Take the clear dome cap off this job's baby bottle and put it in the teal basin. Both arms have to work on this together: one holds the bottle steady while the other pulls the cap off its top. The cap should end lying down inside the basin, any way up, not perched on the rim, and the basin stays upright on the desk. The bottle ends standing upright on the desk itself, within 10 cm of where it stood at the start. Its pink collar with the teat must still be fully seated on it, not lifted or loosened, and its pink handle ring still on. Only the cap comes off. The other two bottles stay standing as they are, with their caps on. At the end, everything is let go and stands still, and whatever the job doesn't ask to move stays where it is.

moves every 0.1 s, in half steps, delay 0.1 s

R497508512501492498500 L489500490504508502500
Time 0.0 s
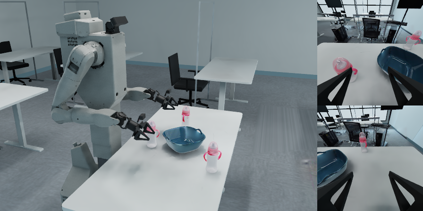C521 R488692629588537469466503406089e341679688 L532688743587535467465499406089e381679793

R495516524502482496500 L478502485507516503500
R490530540500470496500 L462500472512528508500
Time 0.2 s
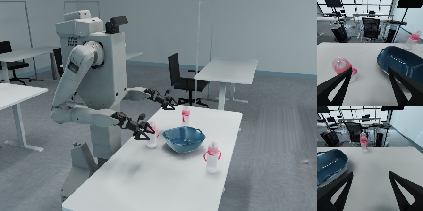C521 R489692630589536472469504405089e340678687 L531688742586536465462499407089e381679794

R483544547500464496500 L454498470515534509500
R478548552500462496500 L449500467516538508500
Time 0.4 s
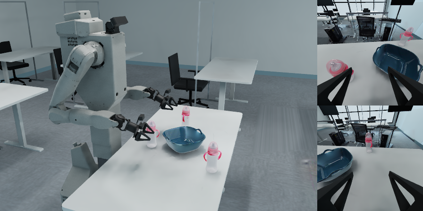C521 R488694633592534482479504402089e337677683 L528687738581539457453501412089e383678799

R480546552502460496500 L449500467516536508500
R484544554502460496500 L448502465518536508500
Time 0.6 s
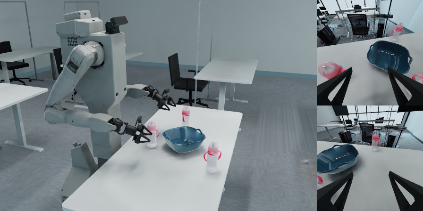C521 R486699638595532494492505400089e333675677 L523687734574544449442504419089e385677807

R484542550500462496500 L450498466516538508500
R484542550501462494500 L452498467516538508500
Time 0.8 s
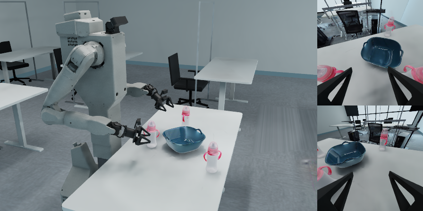C521 R485703643595530507506505400089e330674672 L517687729565549443432505427089e388675814

R483542552501460494500 L455498468516536508500
R482542549500462496500 L457494465515538507500
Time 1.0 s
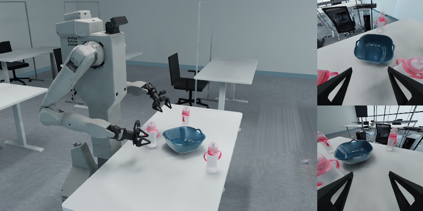C521 R483707649594528520520505402089e329673666 L512688726556555437423506437089e393674821

R484538548501462494500 L456492466515538507500
R487536547502462492500 L457494469517536506500
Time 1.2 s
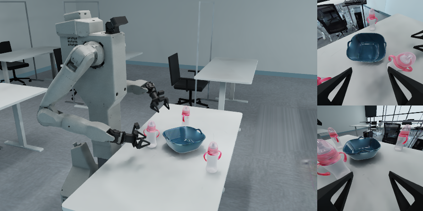C521 R481711654591527533533505406089e329673661 L507687721545559433415506448089e400673827

R487540547501462494500 L458494467515536505500
R488538545501462494500 L459492465515536505500
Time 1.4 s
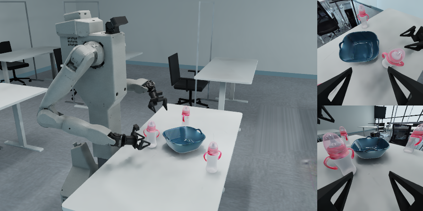C521 R480715659586524545545504411089e331673656 L502687718534564431409505459089e408672831

R488534545501462494500 L463492470515536505500
R494520523500478496500 L483492483510522502500
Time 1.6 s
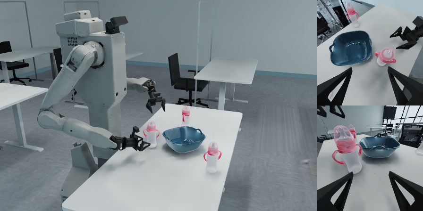C521 R478719665579522557557504418089e333673652 L497687713523568430404504472089e417670834

R496518518500480496500 L490494489509518500500
R492518527500478496500 L480500486510518502500
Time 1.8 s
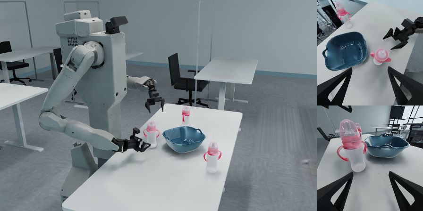C521 R478721667575521562563503423089e336674649 L495685711518570431402505480089e425669836

R489524528499478497500 L467502480508522506500
R495512515500486496500 L491496491506514501500
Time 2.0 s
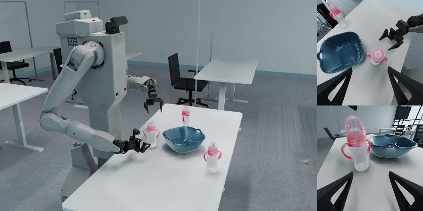C521 R477724670571520568569503428089e338675648 L491686709510572431401502487089e429669836

R496510514502486496500 L498496495504510500500
R494512517501486498500 L491502496505510503500
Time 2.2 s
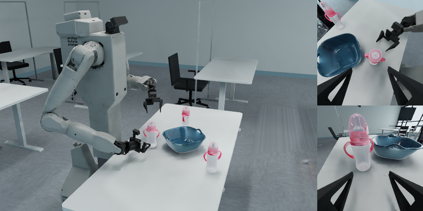C521 R477725671568519571572501431089e339675647 L490685707508573432400503491089e433669836

R495510515501488498500 L485506493505510503500e537488506
R497506512501490498500 L493504497506508501500e537488506
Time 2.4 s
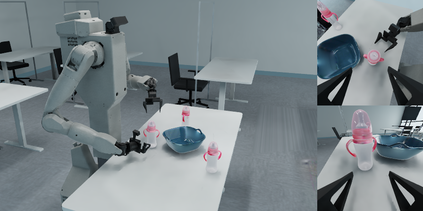C521 R476726673565519574575501434089e341676646 L488685706504573432400501495089e436668836

R494508513501490498500 L496502498506508501500
R494508513501490498500 L496502498506508501500
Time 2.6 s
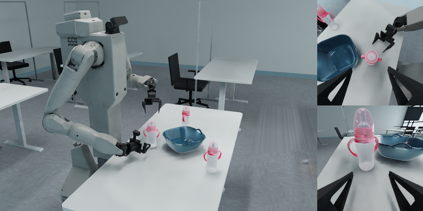C521 R476727674562518576577501436089e342676645 L487685705502575433400501498089e440667837

R495508511501492498500 L495502497504508502500
R496504505 L497504501
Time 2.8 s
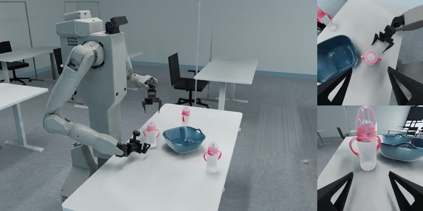C521 R476728675560518578579501439089e343676645 L487684704499575434400500501089e442667836

R497500503 L503504503
R496500505 L500506504
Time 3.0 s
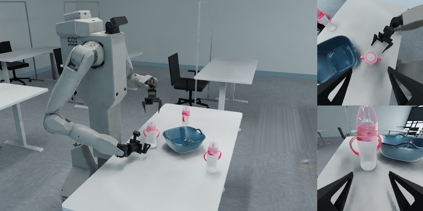C521 R476728675560518578579500439089e343677645 L487684704499575434400500502089e443667836

R496500505 L500506504
R496500505 L499506506
R497500503 L499506506
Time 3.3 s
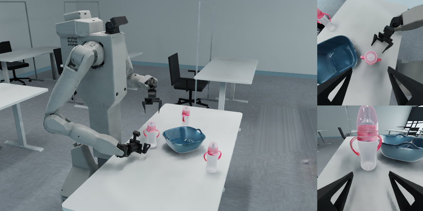C521 R476728676560518578580500439089e343677645 L487684704499576435400500502089e443667836

L498504504
hold
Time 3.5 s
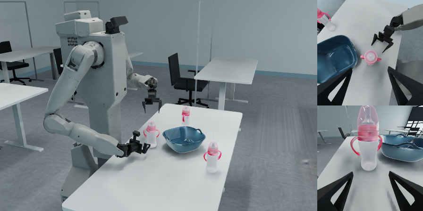C521 R475728676559518579580500440089e343676645 L487684705499576435400500502089e443666836

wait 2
R515508525 L498524486
R530516549 L495548469
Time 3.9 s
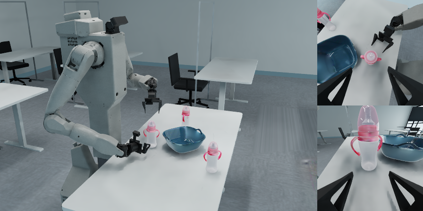C521 R475728676559518579580500440089e344677645 L487685705499576435400500502089e443667836

R539516562 L492560461
R534506546 L496534465
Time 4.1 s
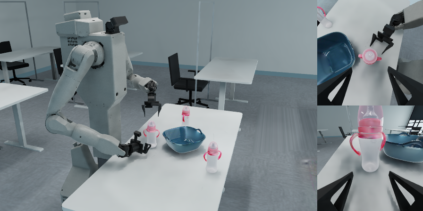C521 R477730681558518579580500441089e346678647 L485692703498577437400499503089e442668835

R530504531 L501522470
R528508524 L503522470
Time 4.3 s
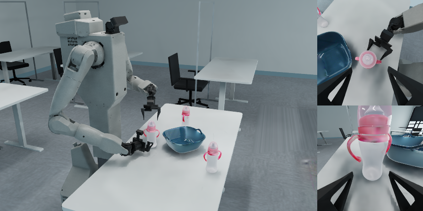C521 R480731687558516580581501441089e348680650 L484696700497577436400498503089e441670832

R528508524 L506522472
R526502525 L501518474
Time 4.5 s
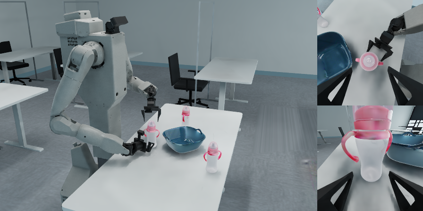C521 R482732688559517579580500440089e350681651 L485698698498577436400499503089e441671830

R519502522 L501512478
R516504514 L503510484
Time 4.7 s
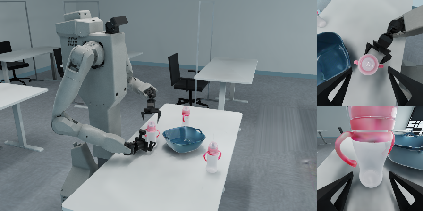C521 R484732691559517579580500441089e352682653 L485701696497577436400499503089e441672828

R515504511 L502508486
R515502511 L500506485
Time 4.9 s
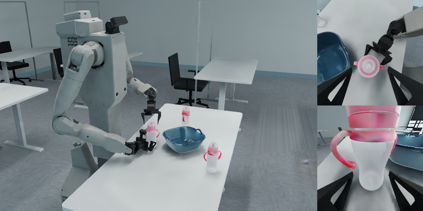C521 R485733692559517579580500440089e353682653 L485702695498577436400499503089e441673827

R514502513 L502506486
R514502513 L503506484
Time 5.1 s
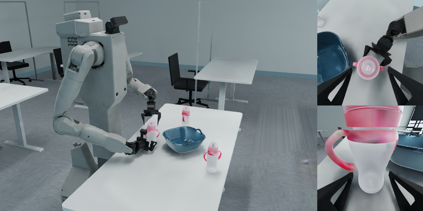C521 R486733693559517579580500440089e353683654 L485703694498577436400499503089e441673827

R511502510 L504504486
R507500503500500500460 L501500489498498499460
